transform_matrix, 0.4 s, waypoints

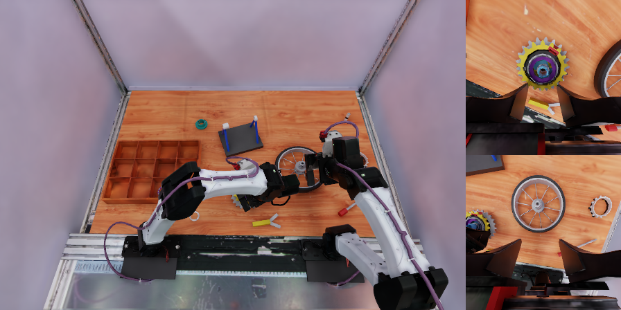R 216 -264 150, 61 12 -78, 19 -98 0, 87. L 163 -40 54, 41 26 -87, 53 -85 -1, 68. Camera -181 8 936, 51 3 -86, 2 -100 -2
right matrix: 0.766 0.189 0.615 0.216 0.147 -0.982 0.118 -0.264 0.626 0.000 -0.780 0.150; gripper: 0.087
left matrix: 0.743 0.530 0.410 0.163 0.461 -0.848 0.261 -0.040 0.486 -0.005 -0.874 0.054; gripper: 0.068

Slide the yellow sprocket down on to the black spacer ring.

right matrix: 0.767 0.184 0.614 0.215 0.147 -0.983 0.112 -0.264 0.624 0.004 -0.781 0.151; gripper: 0.088
left matrix: 0.753 0.518 0.406 0.162 0.451 -0.855 0.255 -0.041 0.479 -0.009 -0.878 0.055; gripper: 0.026
